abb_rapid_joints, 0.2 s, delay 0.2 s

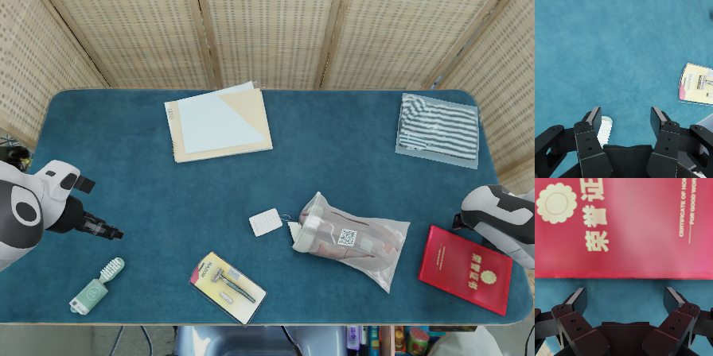R joints -17 32 -11 -120 12 151 115, 505 -530 19, 0 0 -100, 30 95 0, 85. L joints 5 -6 21 -147 -17 132 10, 383 386 155, -2 -29 -96, -29 -91 28, 55. Camera 270 15 871, 36 3 -93, 11 -99 1
T_ROB_R: MoveAbsJ [-17.2,31.9,-11.4,-120.3,11.9,151.0,115.3], vmax, fine, tool0;
T_ROB_R: g_MoveTo 84.6;
T_ROB_L: MoveAbsJ [4.9,-5.8,20.8,-146.9,-17.1,131.7,10.4], vmax, fine, tool0;
T_ROB_L: g_MoveTo 55.2;

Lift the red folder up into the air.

T_ROB_R: MoveAbsJ [-17.6,31.7,-11.0,-122.6,12.4,153.3,114.5], vmax, fine, tool0;
T_ROB_R: g_MoveTo 84.8;
T_ROB_L: MoveAbsJ [4.8,-0.2,22.0,-136.5,-33.8,117.8,5.5], vmax, fine, tool0;
T_ROB_L: g_MoveTo 55.0;
